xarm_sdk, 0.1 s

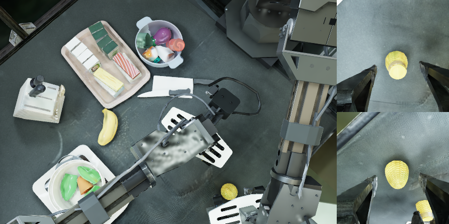R -233 -80 33, 17 -11 -98, 55 83 0, 59. L -85 -105 40, 1 -13 -99, -99 -12 0, 59. Camera -98 -4 706, 15 -16 -97, -71 -70 1
right.set_servo_cartesian([-232.7, -80.1, 33.1, 180.0, 11.8, 146.3])
right.set_gripper_position(749)
left.set_servo_cartesian([-84.7, -105.2, 39.6, 179.7, -7.3, -83.2])
left.set_gripper_position(749)

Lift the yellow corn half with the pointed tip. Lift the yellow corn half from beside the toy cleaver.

right.set_servo_cartesian([-228.8, -85.7, 16.1, 180.5, 13.5, 146.0])
right.set_gripper_position(735)
left.set_servo_cartesian([-82.8, -99.8, 18.9, 180.0, -5.4, -82.8])
left.set_gripper_position(742)
